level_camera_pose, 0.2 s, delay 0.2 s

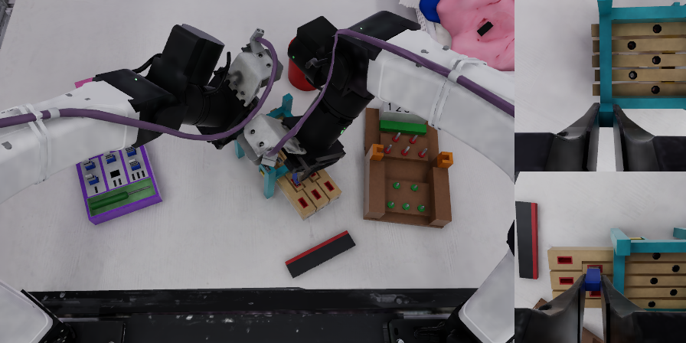R 69 583 252, -45 83 -33, -53 5 85, 13. L -26 599 339, 57 74 36, 55 -1 -83, 12. Camera 699, 1 92 40, 100 -1 0
R517646313455583467447505585013 L493650335557574536555499417012

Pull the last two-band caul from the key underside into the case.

R517641313454583469447503585000 L493650335556574537556499417000
